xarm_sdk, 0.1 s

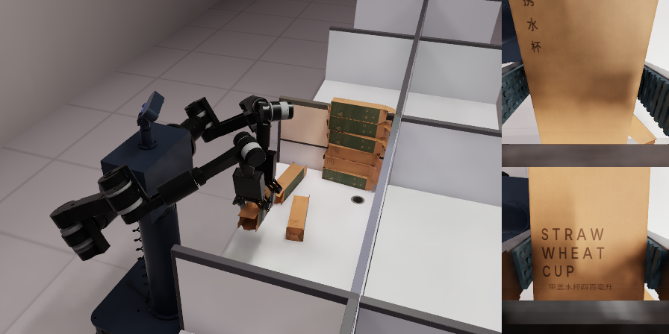R 472 -13 214, 1 21 -98, 100 8 3, 61. L 466 63 208, 4 -14 -99, 100 7 3, 77. Base. Head 23 42. Camera 993 -1204 1304, -34 75 -56, 91 41 0
right.set_servo_cartesian([472.3, -12.8, 214.0, 178.2, -11.8, 94.8])
right.set_gripper_position(619)
left.set_servo_cartesian([465.6, 63.4, 207.9, 178.5, 8.4, 94.0])
left.set_gripper_position(774)
base.move(0.0, 0.0, 0.0)
head.move(23.5, 42.4)

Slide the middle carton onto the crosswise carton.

right.set_servo_cartesian([472.3, -12.8, 213.9, 178.2, -11.8, 94.8])
right.set_gripper_position(606)
left.set_servo_cartesian([465.7, 63.5, 208.0, 178.5, 8.4, 94.0])
left.set_gripper_position(718)
head.move(23.4, 42.3)
